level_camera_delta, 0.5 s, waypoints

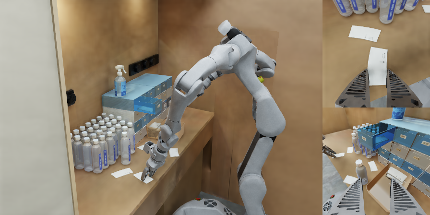R 148 729 2078, -71 65 -27, -35 0 94, 77. L -79 972 1549, -33 88 33, 70 0 71, 51. Camera 991, 0 34 94, 100 0 0

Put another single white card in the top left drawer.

R500500500500500500499 L501469501500500500497
